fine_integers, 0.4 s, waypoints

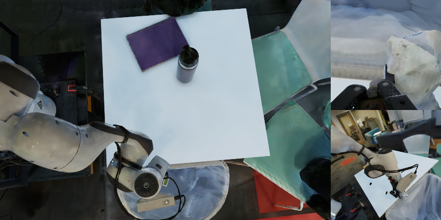R 463 -342 73, 0 -3 -100, -100 -5 0, 46. Camera 529 -256 1116, 3 18 -98, 99 -12 0
46260,-34188,7315,22644,-21452,307,4642

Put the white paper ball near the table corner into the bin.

48598,-40294,6804,21798,-22587,24,707
